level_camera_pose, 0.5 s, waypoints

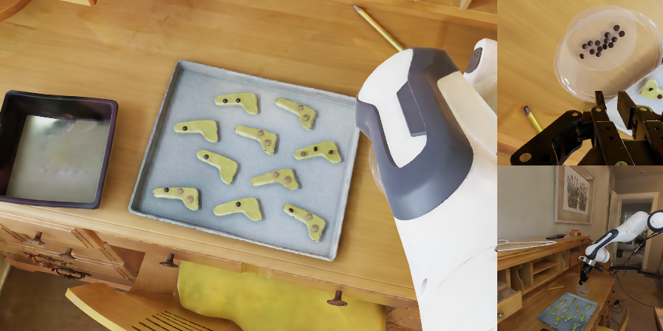R 221 751 333, -17 93 31, -88 0 -47, 16. Camera 843, 0 93 36, 100 0 0
R555688333483593531412500453016

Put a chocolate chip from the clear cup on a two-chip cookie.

R555691335482593532413500451016
